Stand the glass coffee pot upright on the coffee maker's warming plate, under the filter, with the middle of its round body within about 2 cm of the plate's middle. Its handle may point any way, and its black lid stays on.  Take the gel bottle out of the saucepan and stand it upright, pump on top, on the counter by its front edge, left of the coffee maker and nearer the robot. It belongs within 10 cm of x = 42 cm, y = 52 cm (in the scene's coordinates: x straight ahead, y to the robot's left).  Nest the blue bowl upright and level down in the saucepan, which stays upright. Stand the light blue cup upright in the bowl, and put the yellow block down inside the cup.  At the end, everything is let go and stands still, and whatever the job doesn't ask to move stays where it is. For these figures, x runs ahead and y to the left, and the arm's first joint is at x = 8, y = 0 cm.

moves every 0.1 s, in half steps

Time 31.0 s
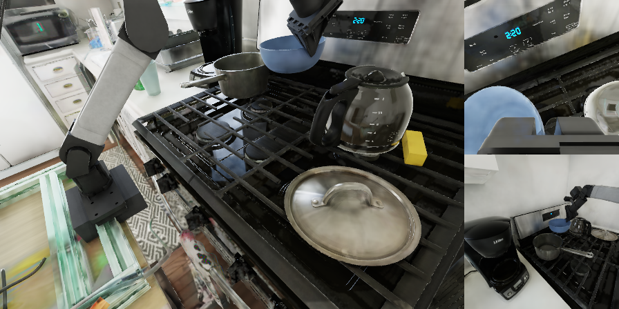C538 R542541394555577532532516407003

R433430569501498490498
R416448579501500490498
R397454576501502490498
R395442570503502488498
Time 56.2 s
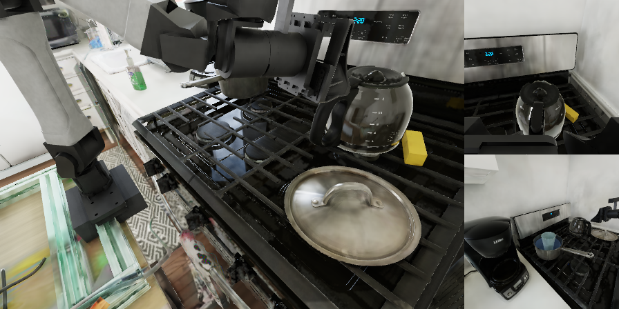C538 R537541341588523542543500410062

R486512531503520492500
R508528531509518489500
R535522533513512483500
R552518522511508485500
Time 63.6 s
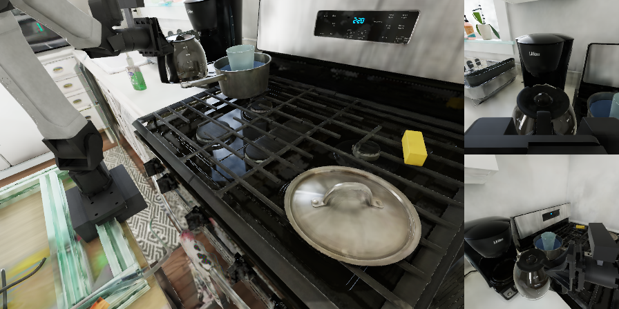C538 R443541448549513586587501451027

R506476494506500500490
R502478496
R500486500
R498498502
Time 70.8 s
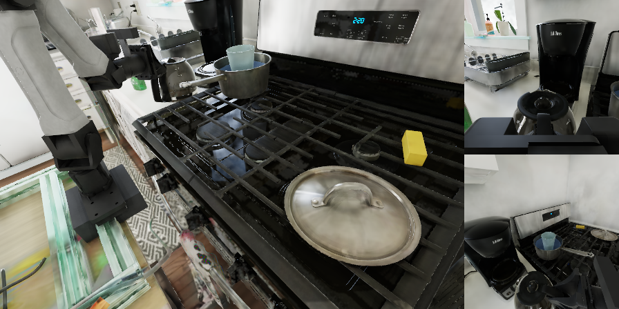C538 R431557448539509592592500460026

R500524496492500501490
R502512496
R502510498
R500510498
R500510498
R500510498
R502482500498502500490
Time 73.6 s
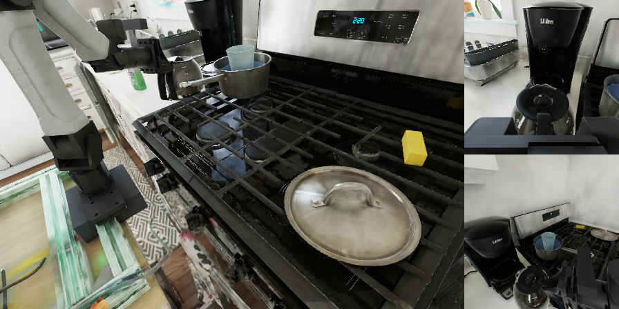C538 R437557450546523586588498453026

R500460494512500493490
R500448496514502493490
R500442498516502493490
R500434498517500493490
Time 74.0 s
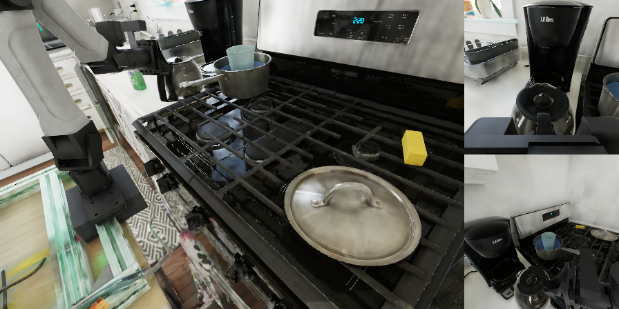C538 R436557449547523586588497453026

R500426498517500493490
R500418500519500491490
R500410502521500490490
R502404504523500490490
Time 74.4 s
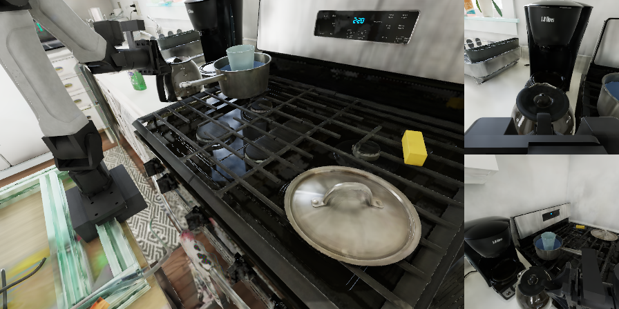C538 R436557448546523585588496453026

R502396504523500492490
R502396506525502492490
R503388510527502492490
R503382512529502492490
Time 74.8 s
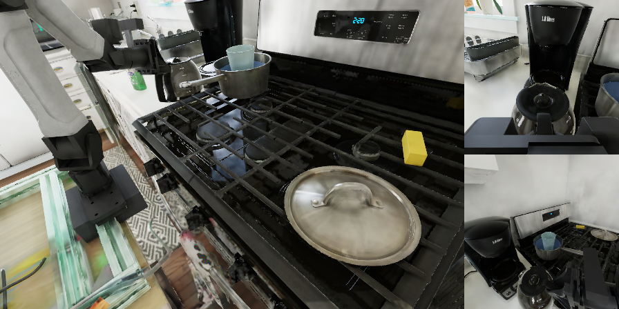C538 R435557447546525585588495453026

R505374512531500492490
R505374516533500491490
R505368518535502491490
R505360518536502493490
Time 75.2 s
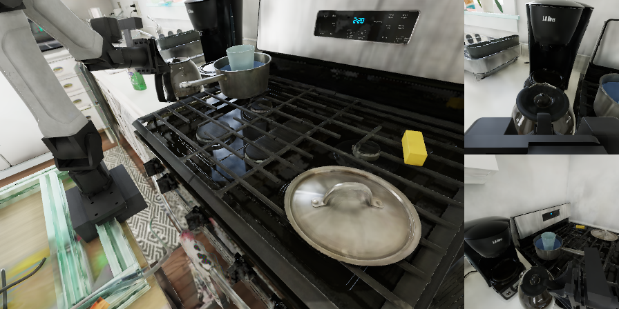C538 R435556446546526585588493454026

R505354518538502493490
R504354520540502493490
R504358524540502493490
R504354524540502493490
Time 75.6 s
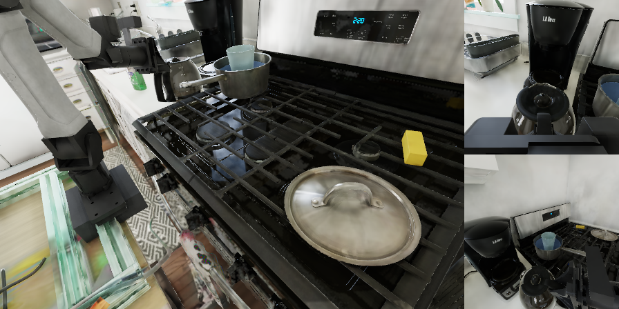C538 R435556445546526585589492454026

R506356524540502493490
R506354524542502493490
R506354526542502495490
R506356526542502495490
R506356526542502495490
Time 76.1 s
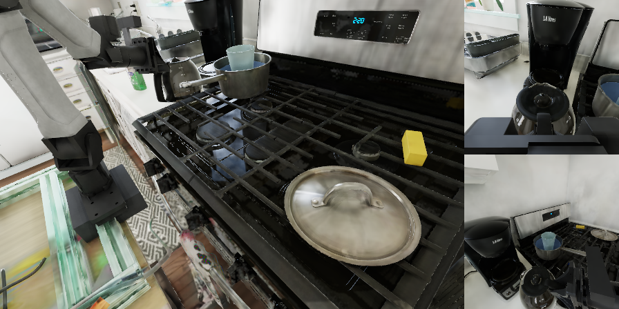C538 R435555445546526585589492454026

R506356526542502495490
R506360524540502495490
R505390518530502496490
R503438508516502497490
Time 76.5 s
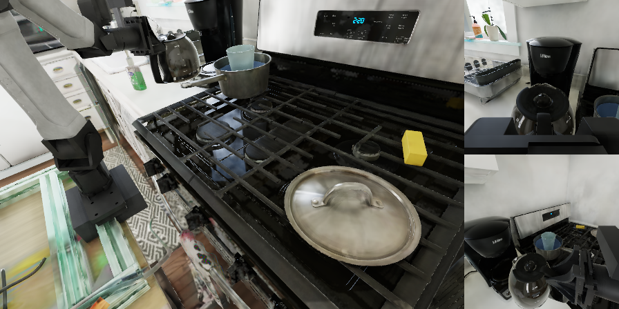C538 R436539449547511588588498453026

R502482502
R500496500
R498496500
R498496502
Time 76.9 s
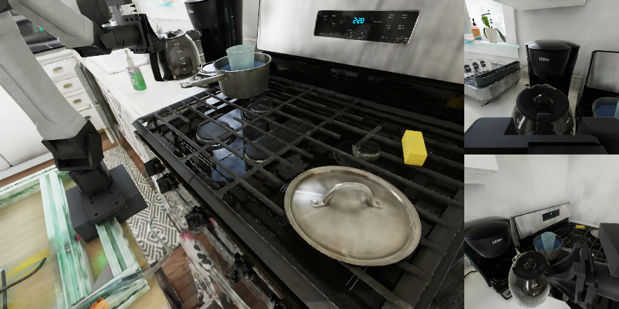C538 R436538449548510587588498452026

R498496502
R498496502
R498496502
R498496502
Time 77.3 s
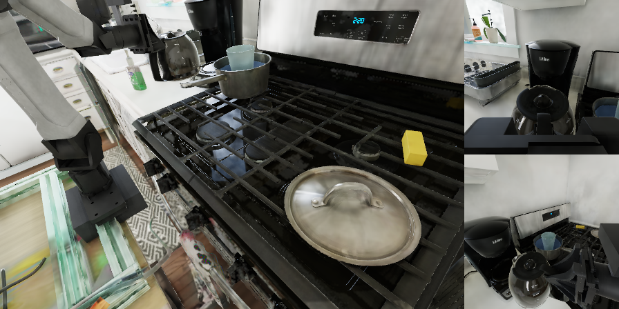C538 R436538449548510587588498452026

R500496502
R500496502
R500496502
hold
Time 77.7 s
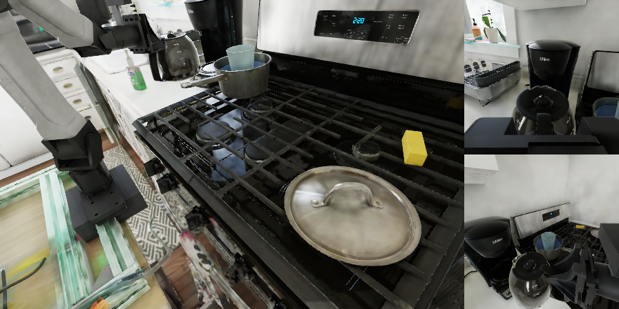C538 R436538449548510587588498452026

hold
hold
hold
hold
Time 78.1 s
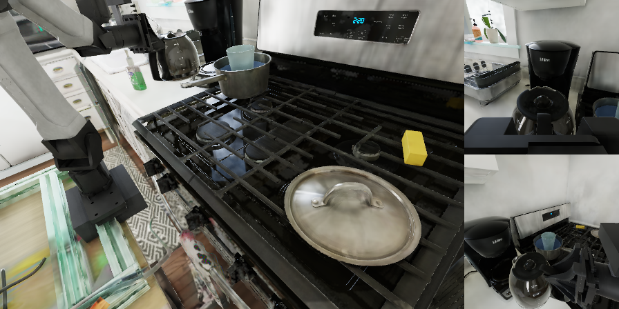C538 R436537449548510587588498452026

hold
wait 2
R504500504
R509502507
R513504511500502502490
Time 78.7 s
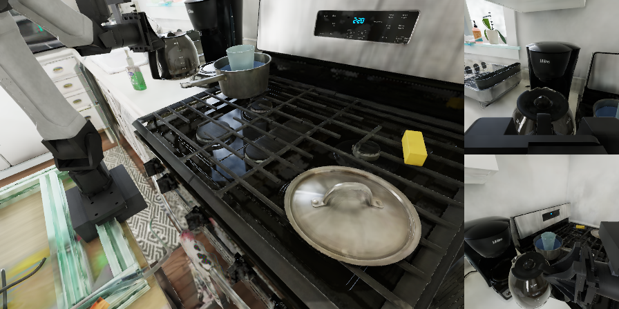C538 R436536449548509587588498452026

R513508515
R515514517
R517522515
R521526514496502502490
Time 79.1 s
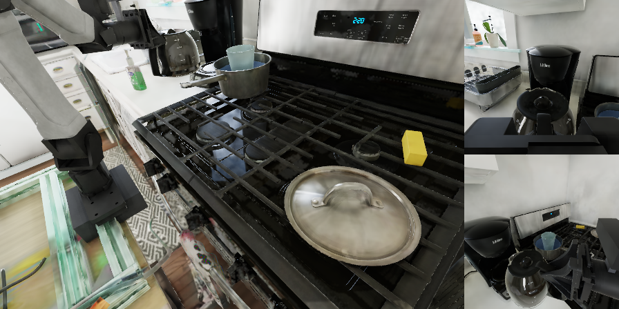C538 R437535451548508587588499452026

R521526514496504502490
R521524516496504504490
R521524514496504504490
R521522514
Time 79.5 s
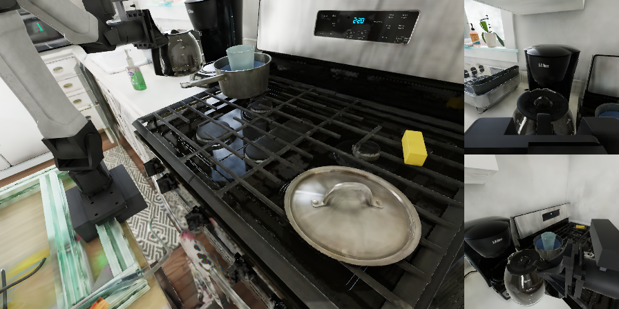C538 R439535453549508587587499451026

R523524514496504504490
R521524516496502504490
R521524516
R521524516498502504490
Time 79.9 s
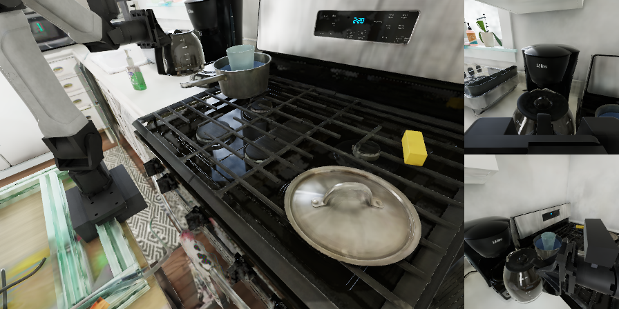C538 R441536455550508586587499450026

R521524516498504506490
R521526516496504506490
R521526514496504506490
R521526512496504506490
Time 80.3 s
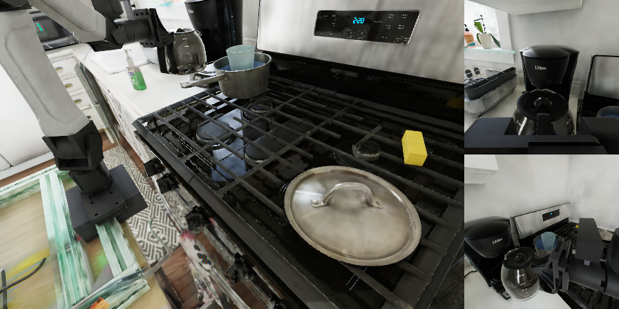C538 R442535458551507586586500449026

R521528512496502504490
R523530514496502504490
R521530512496502504490
R519530515496502504490
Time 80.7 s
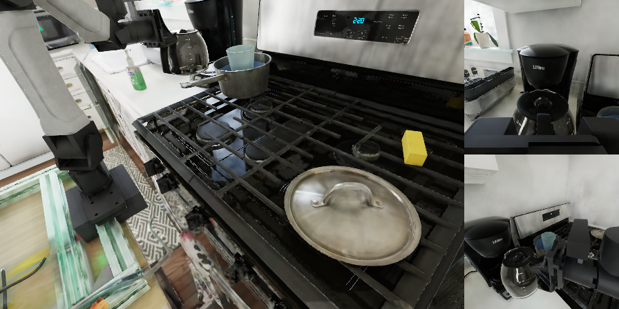C538 R444537459552508585585500448026

R519528515496502504490
R519530515498502506490
R519532515498502506490
R519534515496502504490
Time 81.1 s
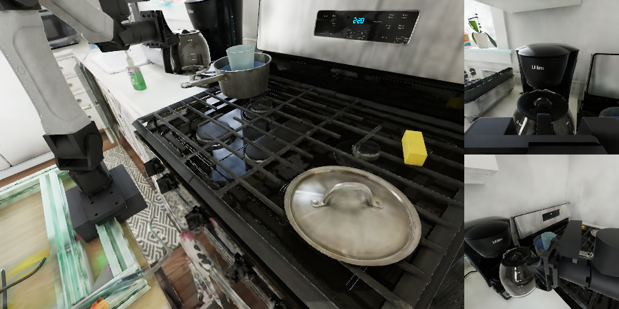C538 R446538461552507585585501447026

R517534513496500504490
R515536511
R515536509
R513534507496500504490
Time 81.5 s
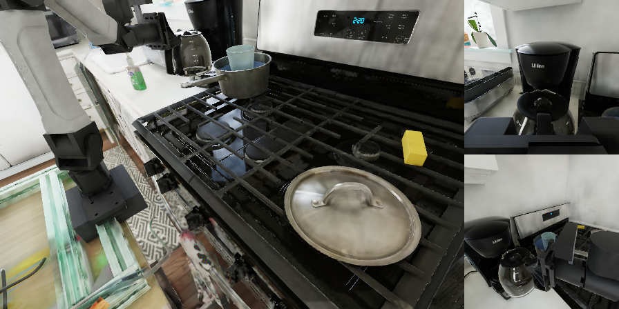C538 R446539463552507585585501448026

R512536503494502504490
R512536503496502504490
R512538503
R512542501496502504490
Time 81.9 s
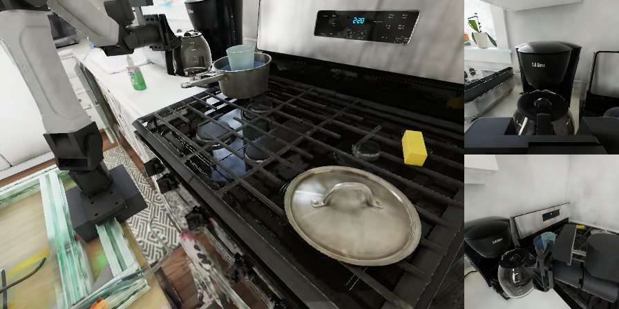C538 R446540464552506585585501448026

R512548499494502504490
R512552497492502505490
R512556495490502505490
R512556493490500505490
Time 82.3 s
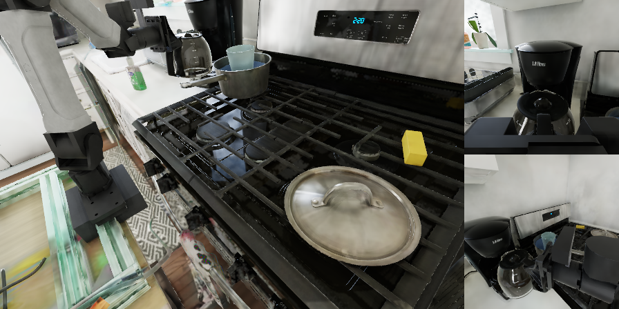C538 R446541464552506585585502448026

R512556493492500505490
R512560493492502505490
R509564491488502505490
R509568487486502505490
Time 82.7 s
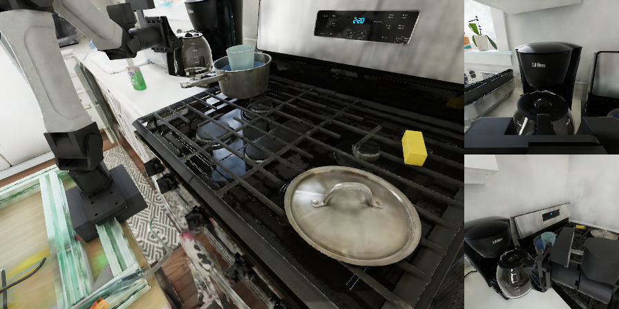C538 R447541465552504585585502448026

R509564487486502505490
R509562487488500505490
R509560487488500505490
R509562485486500505490
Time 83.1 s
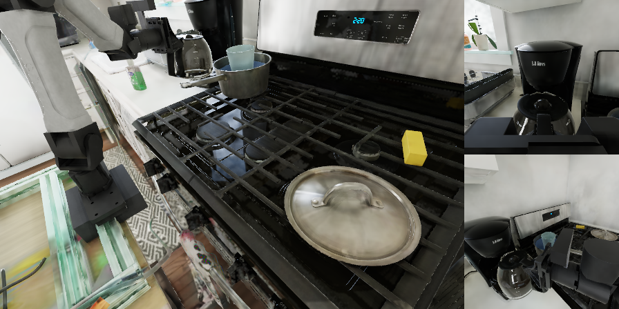C538 R447542465552504585585502448026

R507556485488502505490
R505548488488502505490
R503546490488502505490
R503544490488502503490
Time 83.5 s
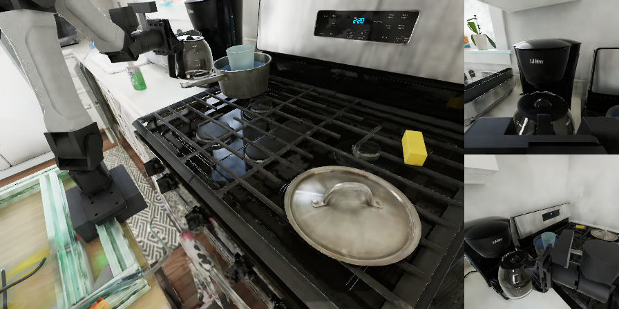C538 R447543465552504585585504448026

R501542492488500503490
R502536494490500503490
R502530496490500501490
R502524496492502501490
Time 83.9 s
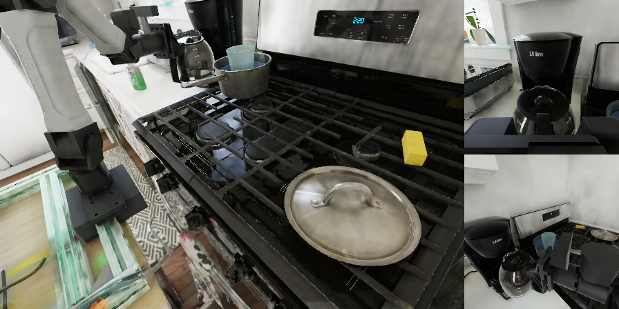C538 R447546464552507585586503448026

R500500500500500500490
R500500500
hold
hold
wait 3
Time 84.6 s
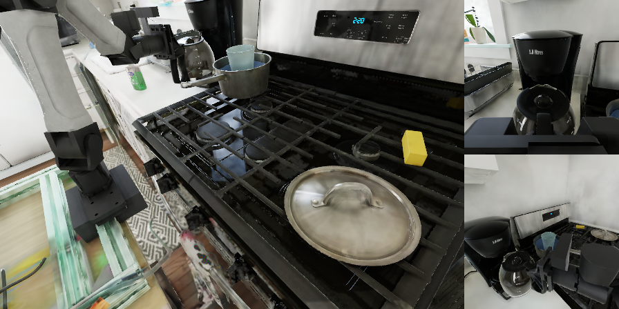C538 R447547464552508585585503448026

R504494504498500500490
R508490505
R513486507498502500490
R509480509
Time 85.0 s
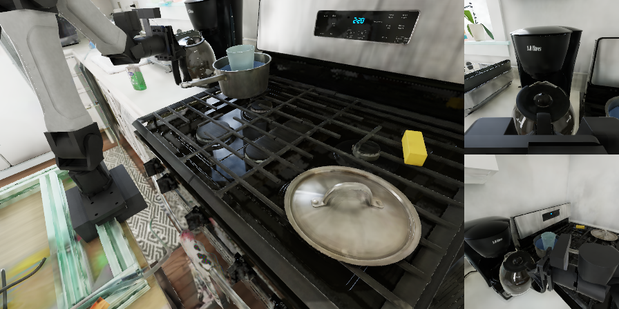C538 R448549463552510585585502448026

R509474515
R514468521502500496490
R516468523
R516468525
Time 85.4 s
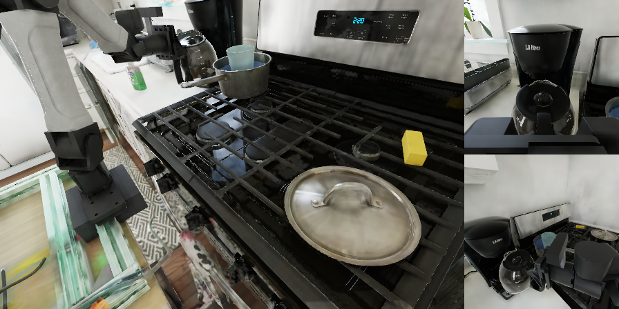C538 R450549464552512585585502448026

R514470527
R512470529
R510472527
R508472527
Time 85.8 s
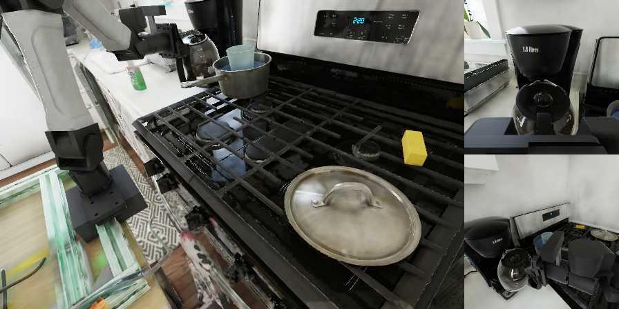C538 R451548467553512584585502447026

R510472527502500496490
R510474529
R508474525
R508476523
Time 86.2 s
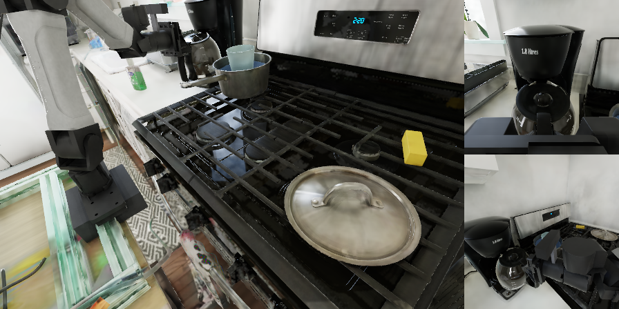C538 R453548469553512584584502446026

R508476525
R510476527
R508478525
R508478525
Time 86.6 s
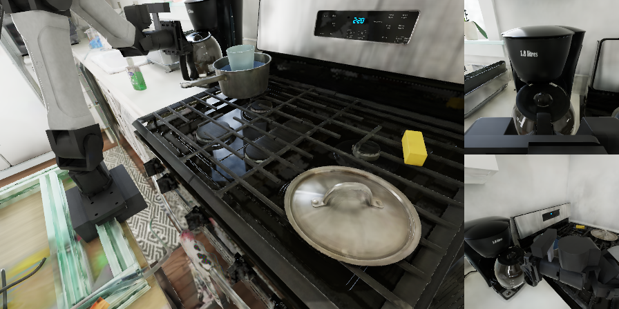C538 R454547471554512584584502446026

R508478527
R510480527502496498490
R508482525
R506482526
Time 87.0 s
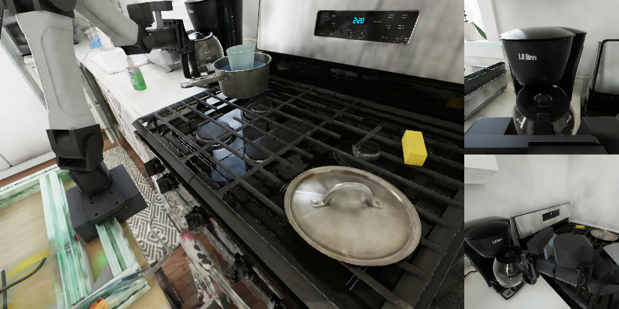C538 R456546473553512584584502446026

R506484528
R506484528
R504486524
R504486524
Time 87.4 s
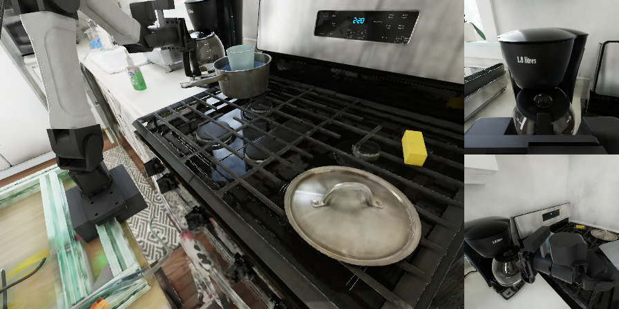C538 R457546475554512584584502446026

R504488528500496498490
R506488530
R504490526
R504490524
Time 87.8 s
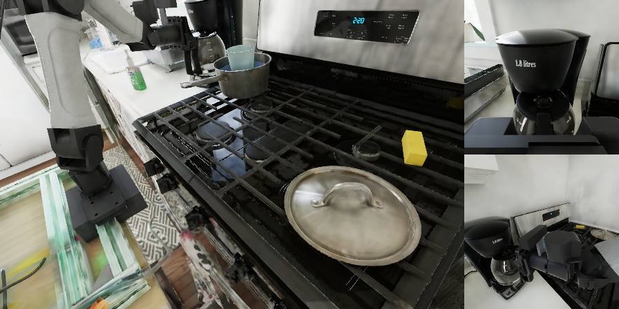C538 R459545477554512583584502446026

R504492526498496498490
R504492528
R502494524
R502494524
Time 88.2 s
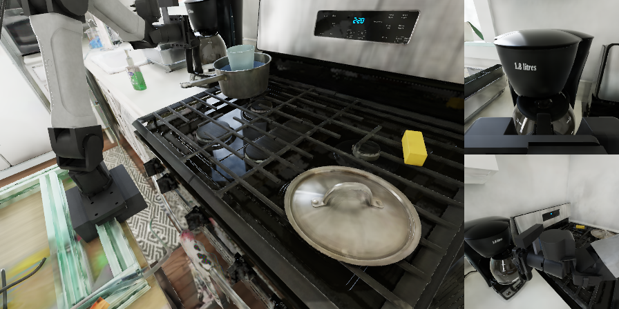C538 R460545480554512583584501445027

R504496526
R504496528498496502490
R504496524
R502496524
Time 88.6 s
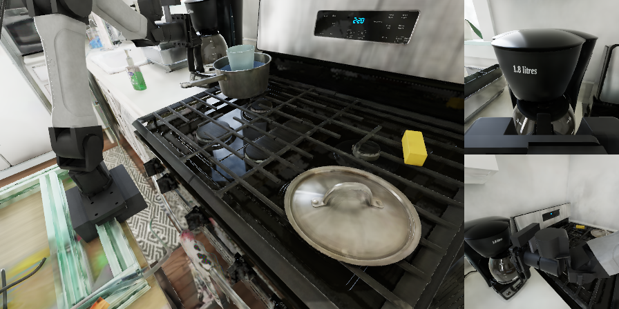C538 R461545482554513583584501446027

R504498526
R504498528
R502498524
R502498524
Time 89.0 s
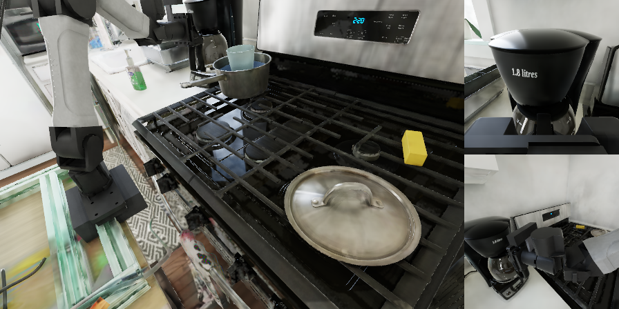C538 R462545484554513583584500446027

R504500526500496504490
R506500528
R504500522
R504500522
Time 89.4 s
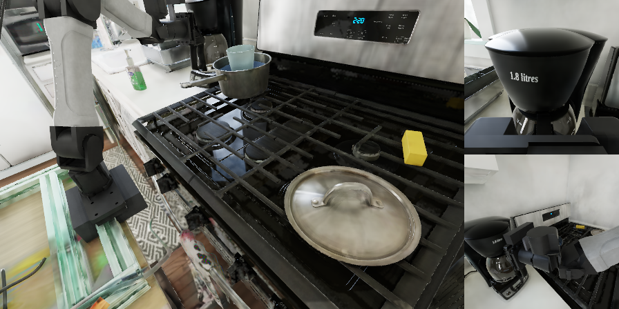C538 R464545486553514583584500446027

R504502522
R506502524500498504490
R505504520
R503504518
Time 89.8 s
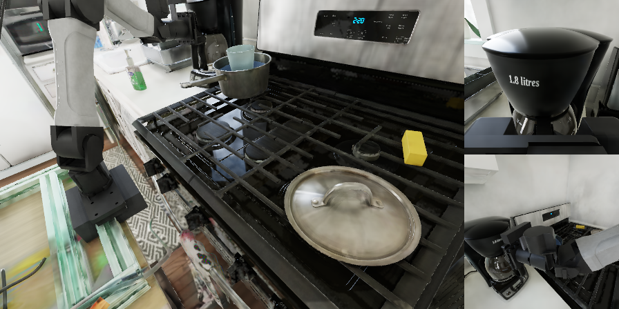C538 R464545488553514584584500446027

R503504514
R501504512
R501504510
R501504510
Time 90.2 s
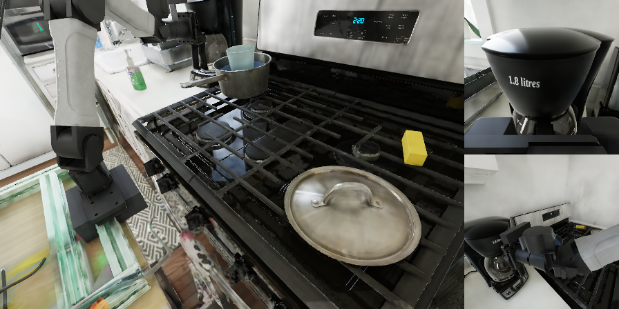C538 R465545489553514584584500446027

R501504510
R501504508
R500504506
R498504504
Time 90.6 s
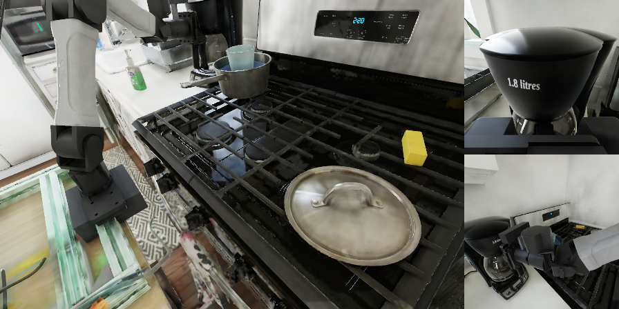C538 R465545490553514584585501447027

R498504502
R498504502
R498504502
R498502502498498502530
R498502502498498502530
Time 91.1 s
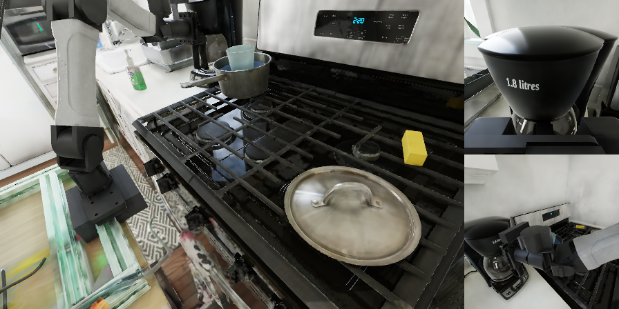C538 R465547490552516584585502447038

R498500502500498500528
R498482502504500496507
R496460502506500494500
R496458500507500491500
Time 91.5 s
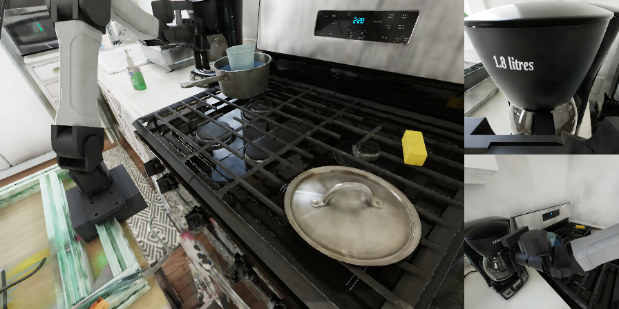C538 R465551490552520583585502447056

R478452476508500493500
R462446447506500494500
R454446425504500494500
R446434424508500493500
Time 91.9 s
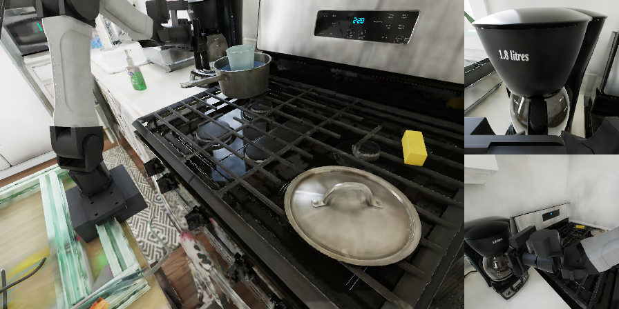C538 R463550483552520583584502446056

R442434428508500493500
R444444428506500496500
R460452421502502496500
R473454412
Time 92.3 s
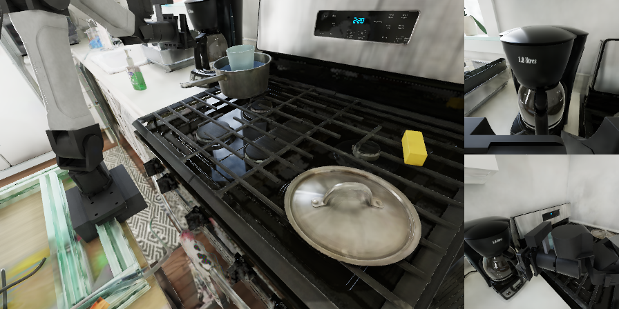C538 R455544470552519584585502447056

R518454394496506500500
R555454382490506505500
R591454375488508507500
R609456373488508507500
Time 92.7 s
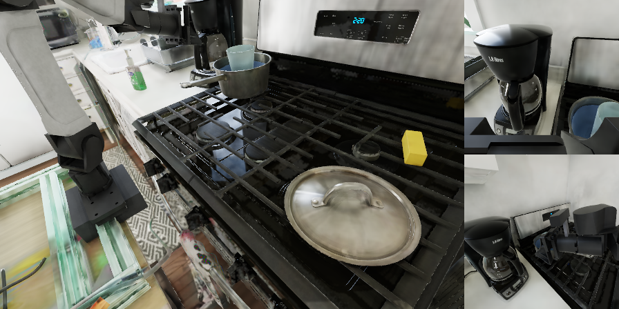C538 R466539451556528578581500441056

R599464380490504507500
R590472387490500505500
R586476391492502503500
R586476395494504502500
